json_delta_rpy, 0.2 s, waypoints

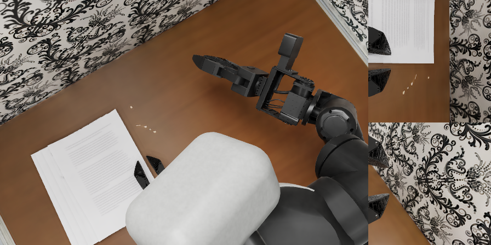R 401 -213 214, 86 36 -36, -5 -64 -77, 43. L 292 32 22, 89 -2 -46, -3 -100 -1, 21. Camera 105 20 1130, 20 -12 -97, -53 -85 0

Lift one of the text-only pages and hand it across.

{"right": {"position": {"x": -3.2, "y": 2.8, "z": -4.1}, "rotation": {"roll": -0.3, "pitch": 0.6, "yaw": 0.6}, "grip": 0.45}, "left": {"position": {"x": 0.4, "y": -2.4, "z": -2.2}, "rotation": {"roll": -0.1, "pitch": 0.0, "yaw": 0.0}, "grip": 0.00}}
